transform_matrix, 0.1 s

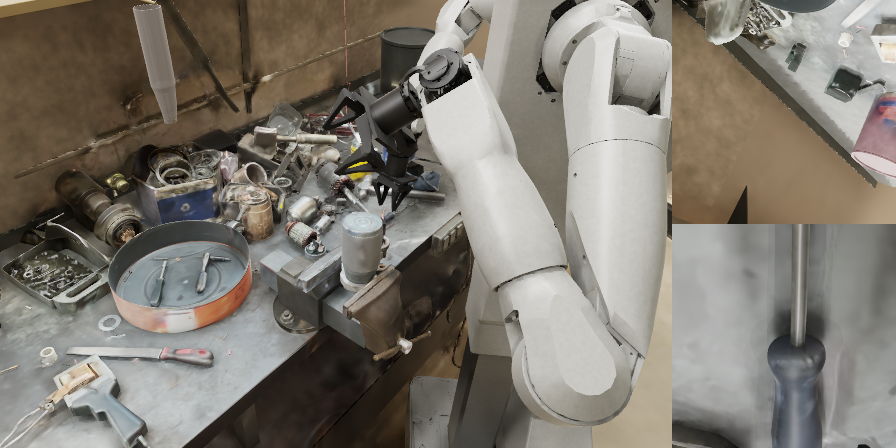R 306 -195 56, 14 17 -98, -77 64 0, 41. L 404 210 431, 79 -3 -61, -30 84 -44, 89. Camera 322 976 833, 9 -80 -59, -99 -11 0
right matrix: -0.623 -0.771 0.135 0.306 -0.753 0.637 0.166 -0.195 -0.214 0.002 -0.977 0.056; gripper: 0.041
left matrix: -0.528 -0.303 0.793 0.404 -0.535 0.844 -0.034 0.210 -0.660 -0.442 -0.608 0.431; gripper: 0.089

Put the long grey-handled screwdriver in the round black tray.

right matrix: -0.619 -0.774 0.136 0.305 -0.755 0.634 0.167 -0.195 -0.215 0.001 -0.977 0.048; gripper: 0.042
